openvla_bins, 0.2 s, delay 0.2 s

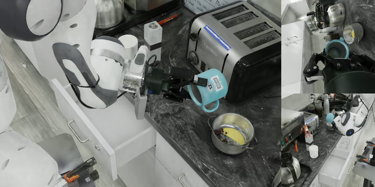R 172 -8 974, 98 20 -4, -6 44 90, 84. Camera 888, 0 -67 -74

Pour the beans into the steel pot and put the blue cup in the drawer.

110 124 136 106 111 125 128
